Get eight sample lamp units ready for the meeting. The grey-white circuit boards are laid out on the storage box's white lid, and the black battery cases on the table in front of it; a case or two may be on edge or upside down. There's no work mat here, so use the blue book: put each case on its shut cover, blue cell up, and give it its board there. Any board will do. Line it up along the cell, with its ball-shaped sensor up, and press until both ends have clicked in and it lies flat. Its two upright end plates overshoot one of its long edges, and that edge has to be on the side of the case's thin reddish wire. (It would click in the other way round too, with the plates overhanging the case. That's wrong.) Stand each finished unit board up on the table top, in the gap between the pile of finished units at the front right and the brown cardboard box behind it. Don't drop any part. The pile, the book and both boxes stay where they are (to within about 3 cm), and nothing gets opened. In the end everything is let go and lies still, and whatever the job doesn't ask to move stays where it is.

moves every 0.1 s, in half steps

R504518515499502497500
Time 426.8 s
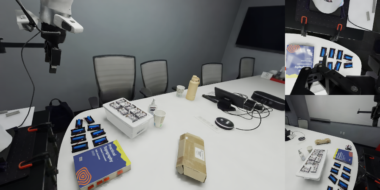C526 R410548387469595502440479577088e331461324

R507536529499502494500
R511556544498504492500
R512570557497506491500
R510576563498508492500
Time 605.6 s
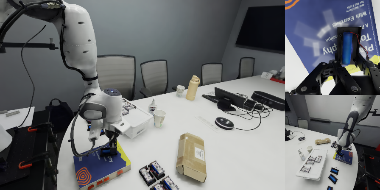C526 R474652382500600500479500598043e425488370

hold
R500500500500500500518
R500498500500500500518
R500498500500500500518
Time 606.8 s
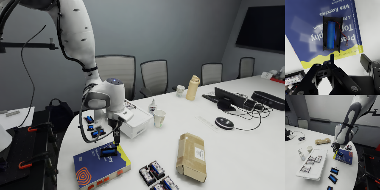C526 R476642393501600502471498596061e419482372

R485442575495480504500
R492448572493482503528
R496452570493482503528
R497452571493484503525
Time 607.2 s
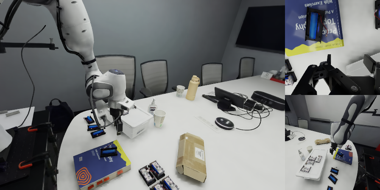C526 R475636406501600502460498592077e415479376

R499452572493484503516
R499452572494484501508
R500454575494484501500
R498454577494484501500
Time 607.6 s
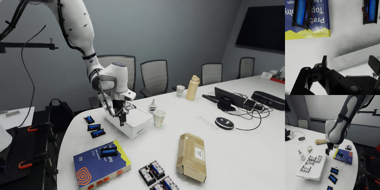C526 R476631419501600502451498587089e412478380

R497456578493484503500
R497454578493484503500
R497456578494484501500
R499458579494484501500
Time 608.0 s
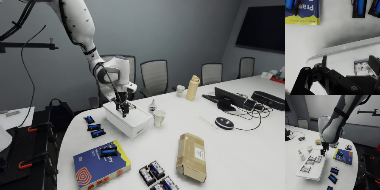C526 R477626432501600503443498582089e410478383

R497460578494482501500
R500466575493482500500
R500474568493484500500
R500484556492486502500
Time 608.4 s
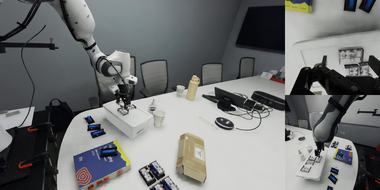C526 R477620444501600503435498576089e408478385

R502502543492490502500
R503514531493492500500
R504522522494492501500
R502524518494494501500
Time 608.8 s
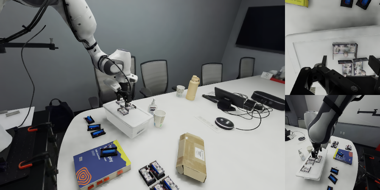C526 R477621449500600502432499574089e409481388

R501520516494494501500
R501514513493494500500
R502514508493496500500
R501516503493496500500
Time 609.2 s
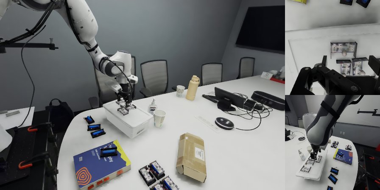C526 R477623452500600502431498573089e410483389

R500516500494498501500
R499514497494498501500
R499508497494498501500
R499504497
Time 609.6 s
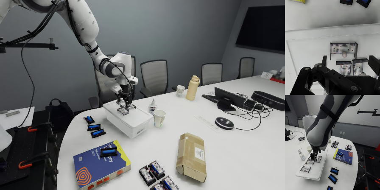C526 R477625452500600502431498572089e411484390

hold
hold
R498502496
R498502496
hold
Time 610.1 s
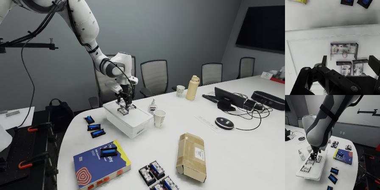C526 R477625451499600501430499572089e411484390

hold
hold
hold
hold
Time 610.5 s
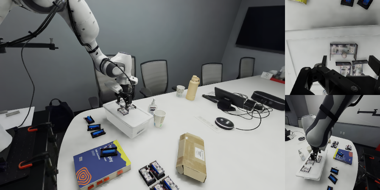C526 R477625452499600500430499571089e411485390

hold
hold
R505518503
R507534505
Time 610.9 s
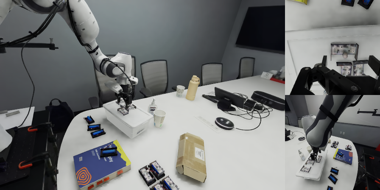C526 R477626451499600500430500572089e411485391

R507534507
R507540507
R507538507
R507534507
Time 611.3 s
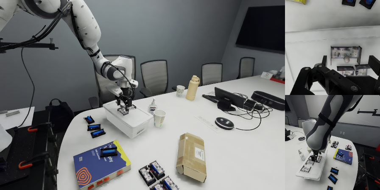C526 R477630451498600498430500572089e413488392

R507530507
R507526507
R507522507
R507518507
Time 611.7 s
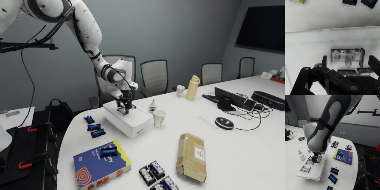C526 R477635451498600498430500572089e414491393

R507512505
R505506503
R502500501
R498498499
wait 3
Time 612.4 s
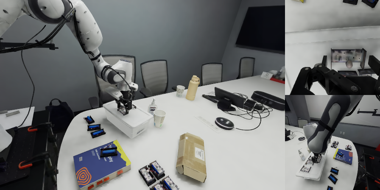C526 R477636451498600498430500572089e414492394

hold
R497498498
R495498497
R495496497
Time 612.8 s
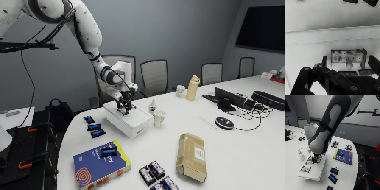C526 R477636451500600500430500572089e414492394

R497494498
R498492499
R498492499
R498494499
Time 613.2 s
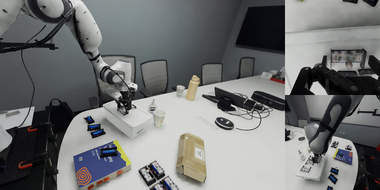C526 R477636451500600500431500572089e414491393

R498496499
hold
hold
hold
hold
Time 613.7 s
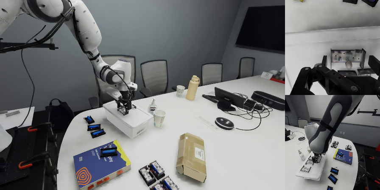C526 R477635451500600500431500572089e414491393

R500500500498500499460
R500500500498500499460
R500500500500500500460
R500500500500500500460
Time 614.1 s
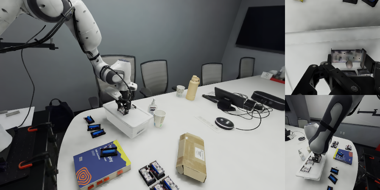C526 R477635451500600500431500572071e414490393

R499478494500498500460
R498458492500498500460
R495448468500488500460
R491444443499478502490
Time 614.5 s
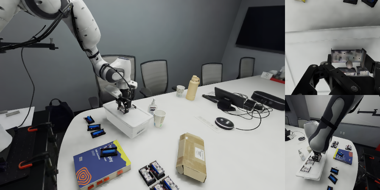C526 R477632451501600500430501572071e413489392

R488456419499468502490
R485468405501462503490
R484480399501458503490
R482486405503458502490
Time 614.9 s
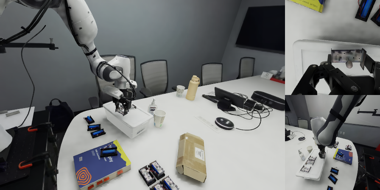C526 R476627436500600497419502559071e411481385

R482490413504456501490
R483490418507456500490
R485490419507456500490
R486490418507456500490
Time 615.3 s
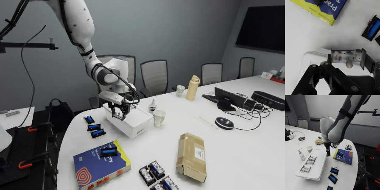C526 R474627424500600497411501545071e411477379

R488488419506456499490
R488488419506456499490
R489488420506456499490
R491488421506456499490
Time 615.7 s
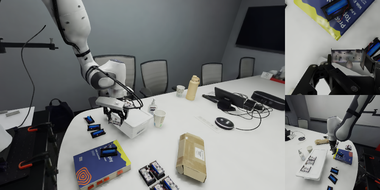C526 R472627410499600497404500527071e411474371

R494488421507456497490
R494488421507456497490
R494492421507456497490
R495494422507458497490
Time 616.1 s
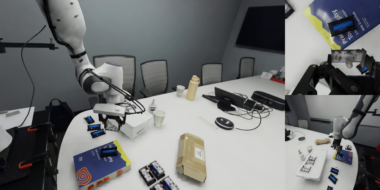C526 R470627395499600498400499505071e411471364

R496506425507458497490
R498516428505460496490
R501534442505464496490
R505544457505470496490
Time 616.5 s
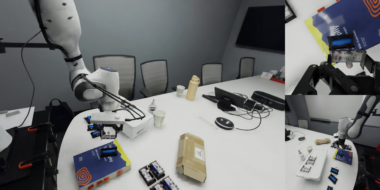C526 R468630383499600498401499488071e412471358

R509546472505476496490
R515552486507484497490
R518550495507488497490
R522548500504490498490
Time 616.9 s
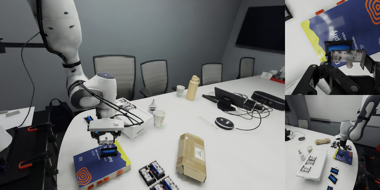C526 R466636380499600498402498482071e415473357

R525542503504492498490
R529538503503494495490
R530534506503494495490
R530528506503494495490
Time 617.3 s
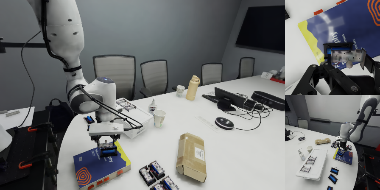C526 R466639379498600499402498482071e418476358

R529528508502494497490
R529528508502494497490
R529528508503494495490
R528524509503494495490
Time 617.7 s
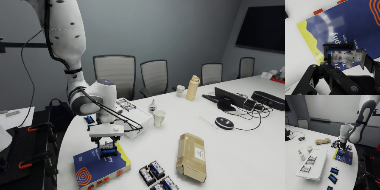C526 R466641379498600499402498481071e419477358

R526520508503494495490
R527516506502496497490
R529514508502496497490
R529512508502496497490
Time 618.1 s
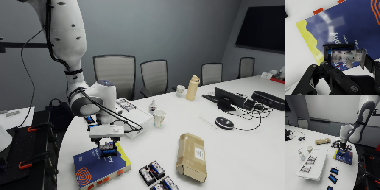C526 R466642380499600499402499481071e420478358

R527512506502496497490
R523512506502496497490
R515510503
R508508503
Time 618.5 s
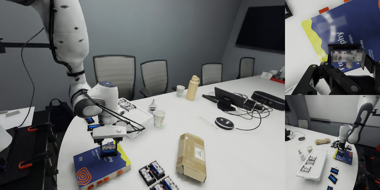C526 R469644380500600500402500480071e421480359

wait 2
R498496499
R498494499
R498496499
R498496499
R498496499
R498496499
R498496499
R498496499
R497506501
R498516503500498500490
R498524503
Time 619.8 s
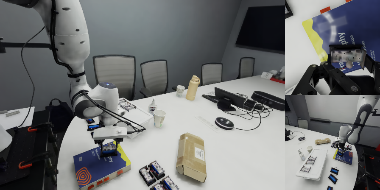C526 R470644380501600500402500479071e422481359

R497530505
R498534503
R501536503
R503536502
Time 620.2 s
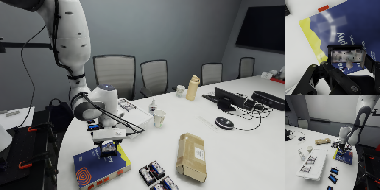C526 R469647380500600500402500479071e424483360

R505536503
R505536503
R505536503
R505538503
